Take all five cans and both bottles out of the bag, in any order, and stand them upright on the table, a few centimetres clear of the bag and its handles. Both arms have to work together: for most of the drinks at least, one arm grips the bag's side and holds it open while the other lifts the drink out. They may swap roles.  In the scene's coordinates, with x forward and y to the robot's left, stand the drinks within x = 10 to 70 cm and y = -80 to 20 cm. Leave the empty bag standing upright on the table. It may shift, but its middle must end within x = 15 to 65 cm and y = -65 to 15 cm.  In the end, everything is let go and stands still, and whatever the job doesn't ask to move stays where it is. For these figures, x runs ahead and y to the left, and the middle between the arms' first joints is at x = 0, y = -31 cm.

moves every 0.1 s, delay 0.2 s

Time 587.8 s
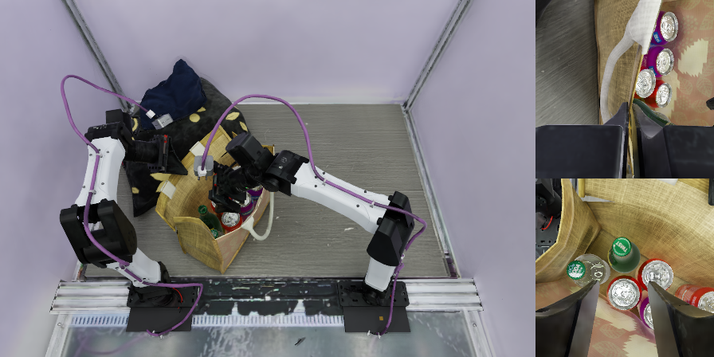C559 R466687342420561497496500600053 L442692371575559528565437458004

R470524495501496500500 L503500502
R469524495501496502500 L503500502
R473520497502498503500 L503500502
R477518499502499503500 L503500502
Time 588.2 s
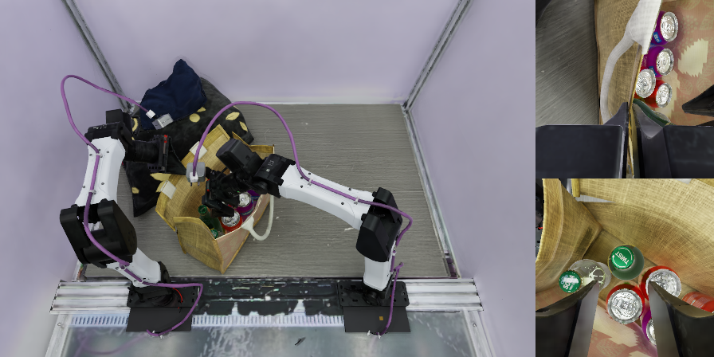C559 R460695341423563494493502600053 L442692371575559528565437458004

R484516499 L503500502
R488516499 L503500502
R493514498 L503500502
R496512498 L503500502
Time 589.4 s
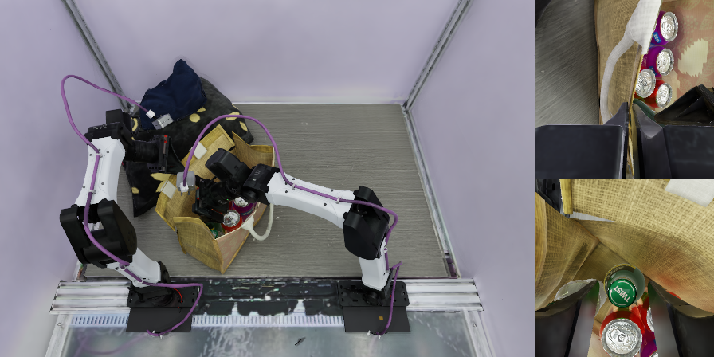C559 R453702341421561493491499600053 L442692371575559528565437458004

L503500502
L503500502
R500499500500501500460 L503500502
R500499500500501500460 L503500502
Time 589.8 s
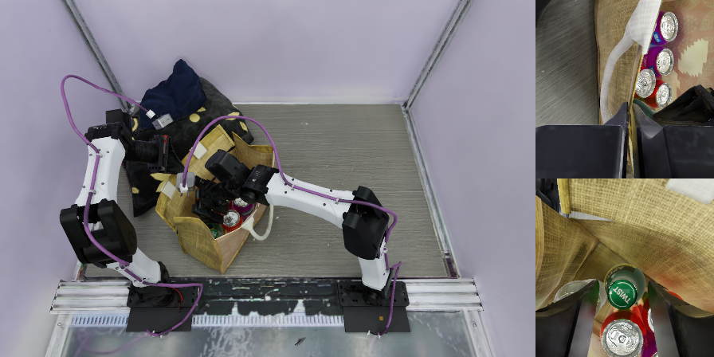C559 R453703341421561494492499600053 L442692371575559528565437458004

R500499500500500500460 L503500502
R500499500500500500474 L503500502
R500499500500500500475 L503500502
R500499500500500500475 L503500502
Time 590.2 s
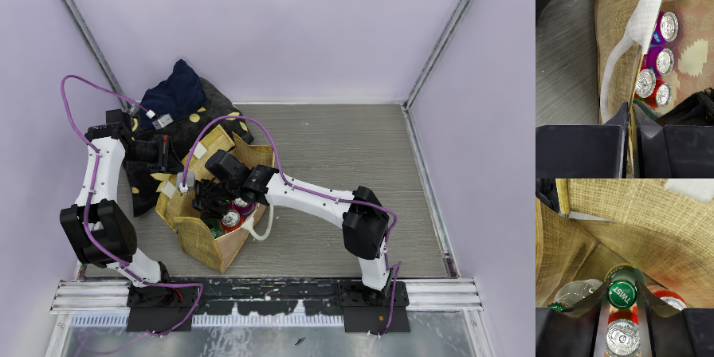C559 R453703341421561494492500600027 L442692371575559528565437458004

R500493500 L503500502
R500488500 L503500502
R500476500 L503500502
R500465500 L503500502
R499448500501501504490 L503500502
R497432499502502508490 L503500502
R498411499503504513490 L503500502
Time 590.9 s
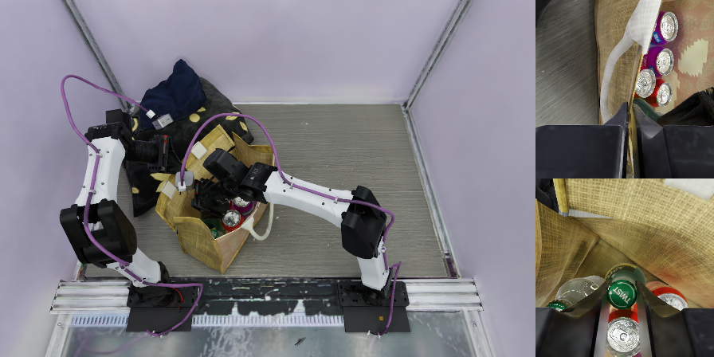C559 R454702341424565494493502600026 L442692371576559528565437458004

R501395500504506516490 L503500502
R512384501505509519490 L503500502
R523376500506511520490 L503500502
R539371500507513521490 L503500502
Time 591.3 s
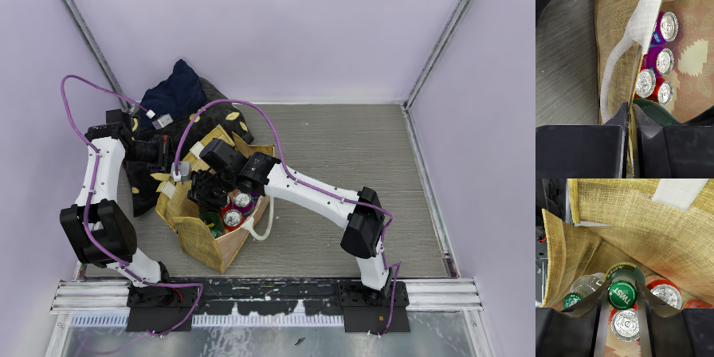C559 R454690341424565497498503600026 L442692371576559528565437458004

R552363500509515523490 L503500502
R566362501510517524490 L503500502
R575366503511518524490 L503500502
R580375507511520523490 L503500502
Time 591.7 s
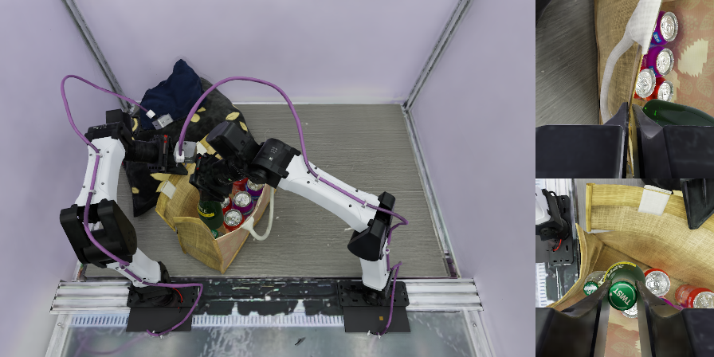C559 R461670341421561507509501600026 L442692371576559528565437458004

R582385509511520522490 L503500502
R586398510511520521490 L503500502
R589407509512520521490 L503500502
R594420512512520519490 L503500502
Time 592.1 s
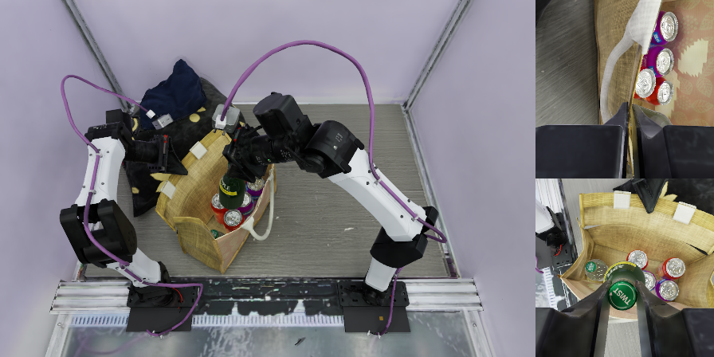C559 R481645344419553524528499596026 L442692371576559528565437458004

R596427514513520518490 L503500502
R593440520514518515490 L503500502
R588451524514515512490 L503500502
R578468527513510507490 L503500502
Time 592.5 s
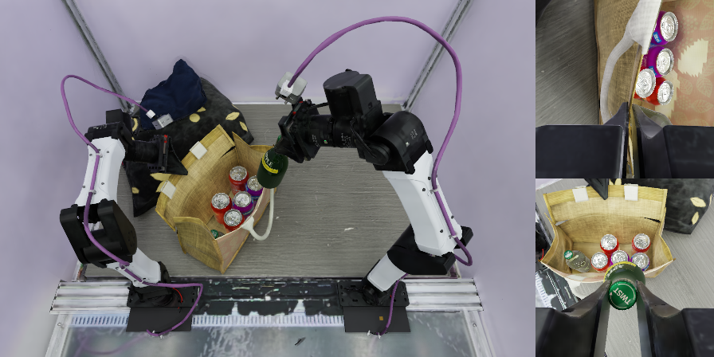C559 R509634353425549545552500586026 L442692371576559528565437458004

R569480530512505503490 L503500502
R558492532511499501490 L503500502
R550502535510495499490 L503500502
R543514540508491499490 L503500502
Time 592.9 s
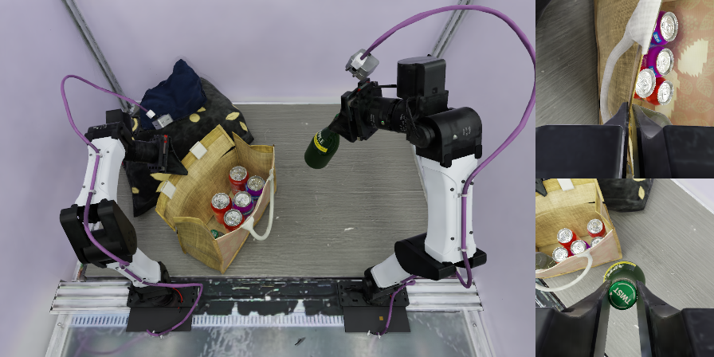C559 R539633366439550561572502570026 L442692371576559528565437458004

R540522544507490498490 L503500502
R538528545507489498490 L503500502
R536529545509489497490 L503500502
R534531544510489498490 L503500502
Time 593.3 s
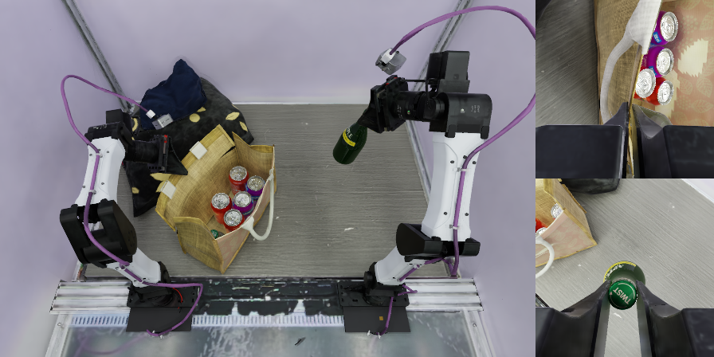C559 R558646379444557560575505565026 L442692371576559528565437458004

R533531546512489498490 L503500502
R530534546512489499490 L503500502
R529537545513490499490 L503500502
R523538540513491500490 L503500502
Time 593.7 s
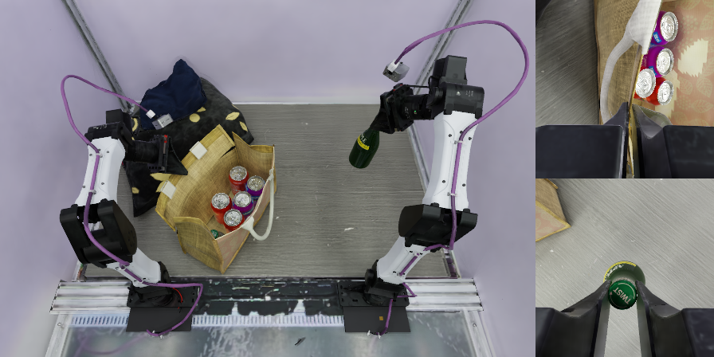C559 R572666391446565554575507566026 L442692371576559528565437458004

R519535534513491501490 L503500502
R512528528514492502490 L503500502
R508522525515493503490 L503500502
R503514519515493503490 L503500502
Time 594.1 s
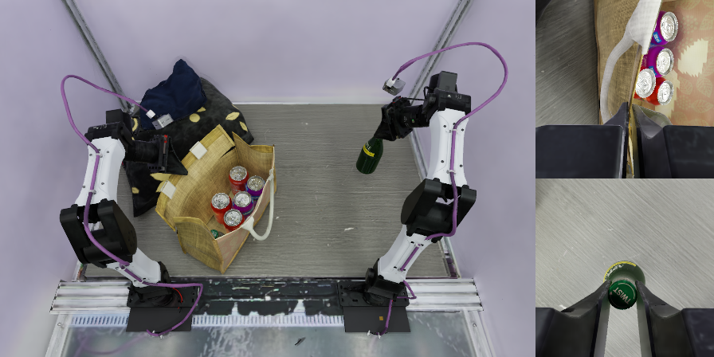C559 R582688400447569549573508568026 L442692371576559528565437458004

R500507516515494504490 L503500502
R497499514515494504490 L503500502
R496495513515494505490 L503500502
R496489511514495505490 L503500502
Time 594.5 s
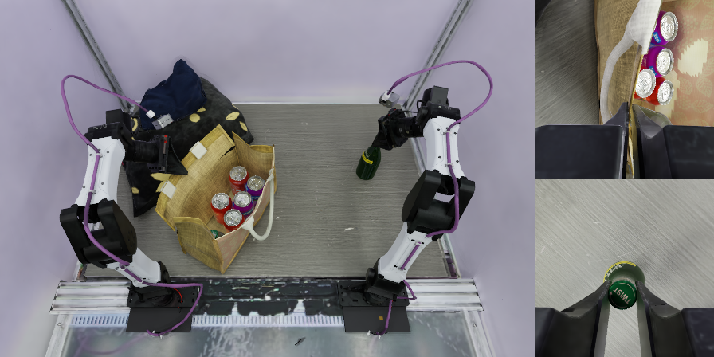C559 R585702403447570549572507569026 L442692371576559528565437458004

R496493507512495504490 L503500502
R498495503509496503490 L503500502
R499497500506497502490 L503500502
R500497498505497501490 L503500502
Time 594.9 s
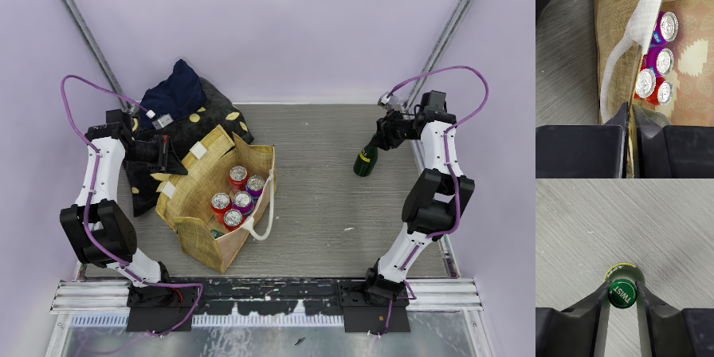C559 R583703406444564553570503571026 L442692371576559528565437458004

R500497497503498501490 L503500502
R500497496503498501490 L503500502
R501497496 L503500502
R501497496 L503500502
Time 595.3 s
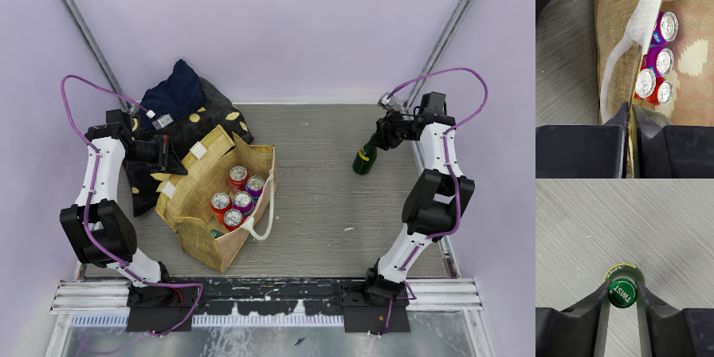C559 R583703407443562554570501572026 L442692371576559528565437458004

R501497495 L503500502
R501497495 L503500502
R500497496 L503500502
R500497497 L503500502
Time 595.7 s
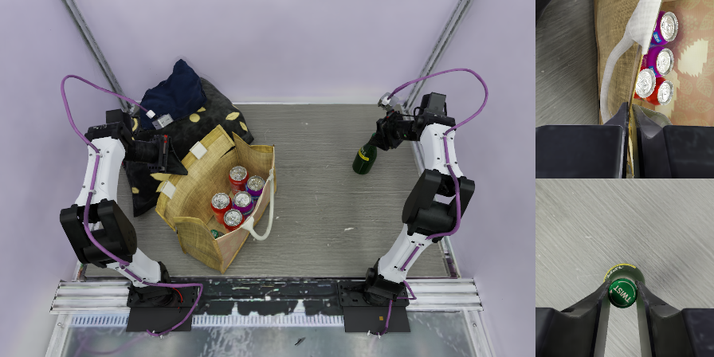C559 R583703407443561555569500572026 L442692371576559528565437458004

R500497498 L503500502
R500498498 L503500502
R500498498 L503500502
R500498498 L503500502
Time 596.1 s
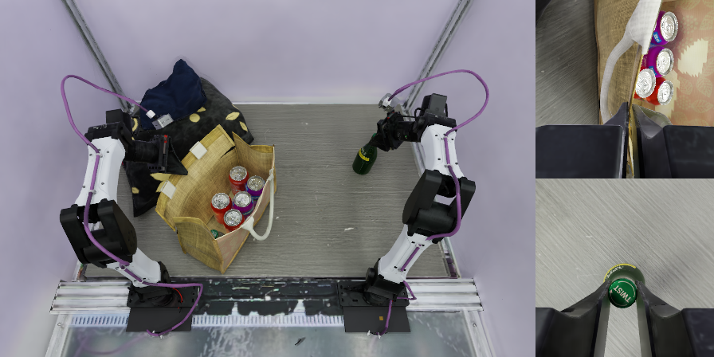C559 R583703407442560555569500573026 L442692371576559528565437458004

R500498498 L503500502
R500498499 L503500502
R500498499 L503500502
R499498499 L503500502
R499498499 L503500502
R499498499 L503500502
R499498500 L503500502
R499498500 L503500502
R499498500 L503500502
R499498500 L503500502
R499498501 L503500502
R499498501 L503500502
R500498501 L503500502
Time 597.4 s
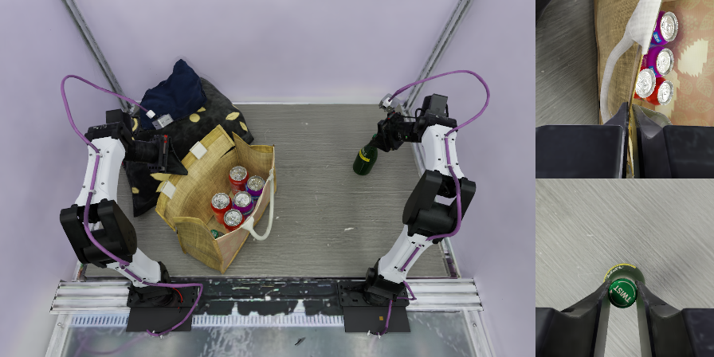C559 R583703406442560554568500573026 L442692371576559528565437458004

R499498501 L503500502
R500498501500500500527 L501500501
R500498501500500500527 L500499500
R500492501500500500525
R501487503
R500476503 L502499499
R499467502 L502499499
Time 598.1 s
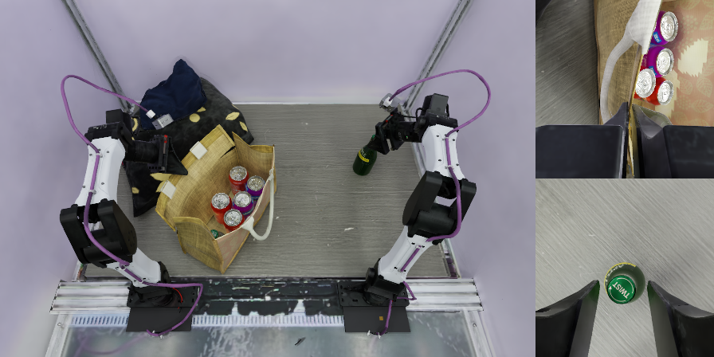C559 R583702405442560554569501573052 L442692371576559528565437458004

R488459496499496500500 L502499499
R479456489498492501500 L502499499
R460458479497486501500 L502499499
R442463471497479502500 L502499500
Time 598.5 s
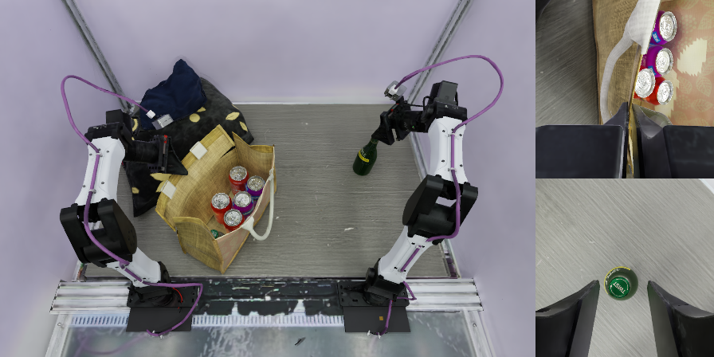C559 R583689406443559557569497573052 L442692371576558528564436457004

R426474463496473502500
R420477458497470502500
R419481455498469502500
R420482454500469502500
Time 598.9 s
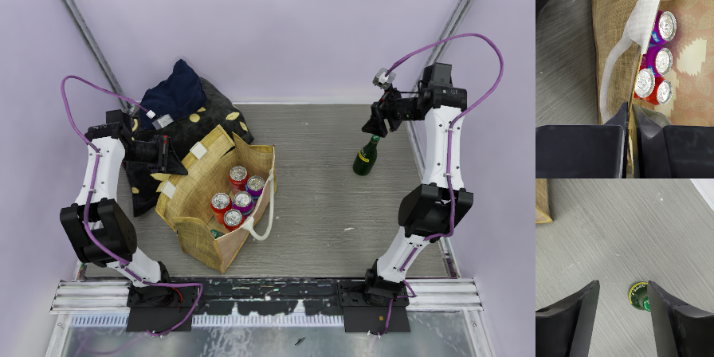C559 R567674399433558546555497584052 L442692371577558528564436457004

R420485454501469502500
R420487455502469501500
R420491455502469501500
R421494456502469502500
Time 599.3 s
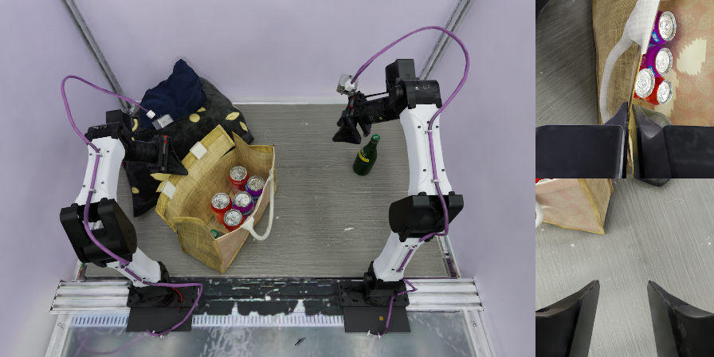C559 R542668385422558523527498596052 L442692371577558528564436457004

R423499456502469502500
R423503458501469502500
R423511459501469501500
R422520461499469500500
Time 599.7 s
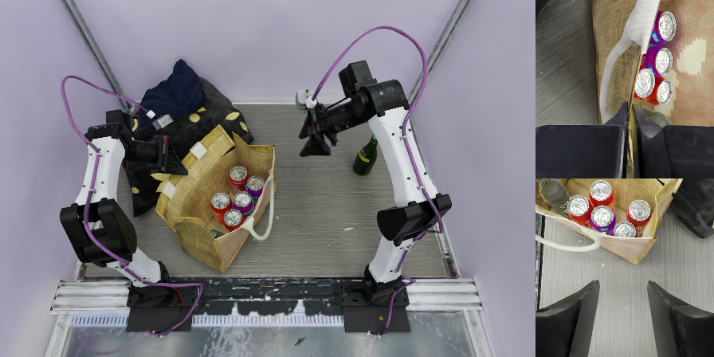C559 R517663369417556499495495600052 L442692371577558528564436457004

R424531460498470498500
R426535459499470498500
R434541460499471498500
R441543461500473498500
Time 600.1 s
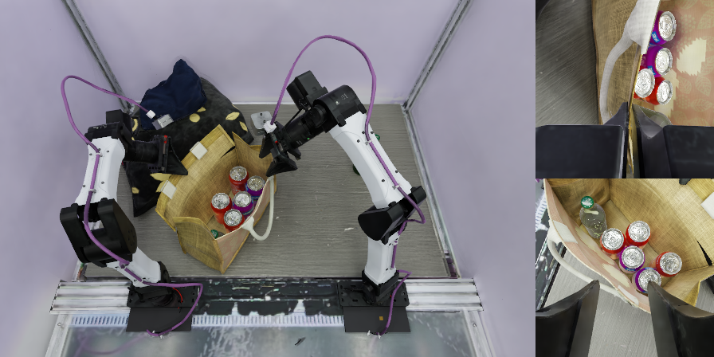C559 R494665353421556474464493593052 L442692371577558528564436457004

R452546466499476498500
R460546470499479497500
R468542476499482498500
R473540481499485498500
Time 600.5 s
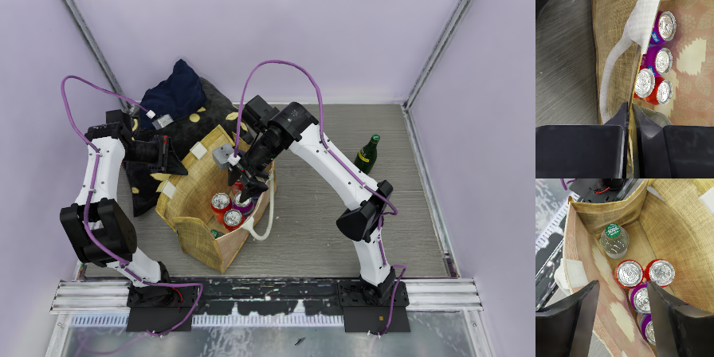C559 R478675340432558454442496581052 L442692371577558528564436457004

R479534486499488498500
R483530490499491498500
R487525494499493499500
R490522497498495499500
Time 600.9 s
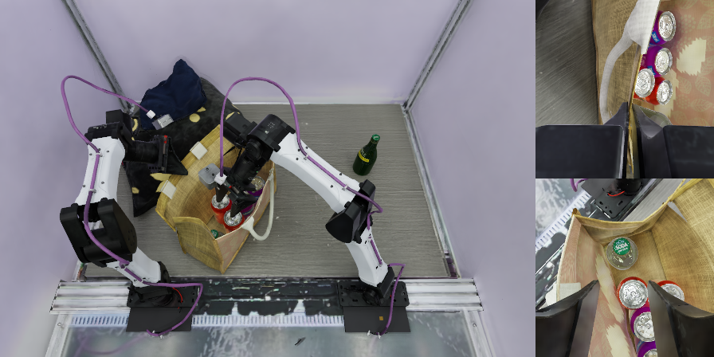C559 R473682334440559447432497573052 L442692371577558528564436457004

R491520499498496499500
R491520499498496499500
R491520499498496498500
R491520499498496498500
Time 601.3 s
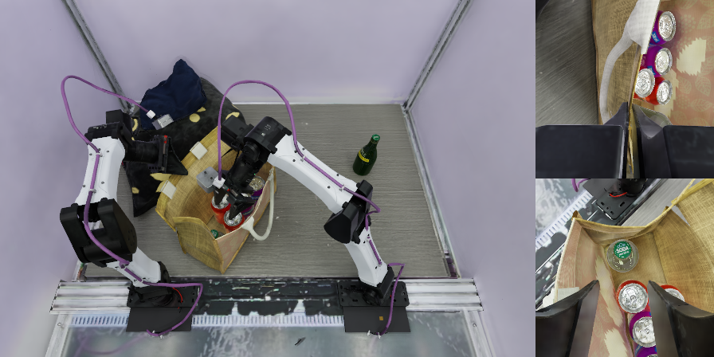C559 R472683333441559446431496572052 L442692371577558528564436457004

R492518499498497498500
R495510498
R498500498
R500496499
